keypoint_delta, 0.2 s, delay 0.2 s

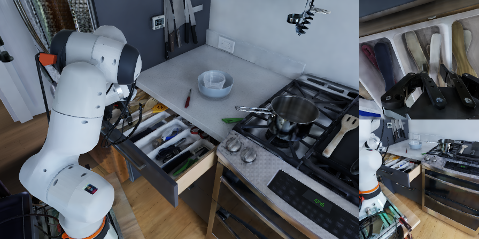R -267 832 929, 13 99 6, -49 2 87, 32. Camera 720, 0 66 75, 100 1 0

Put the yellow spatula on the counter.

R498499499482501531513499474
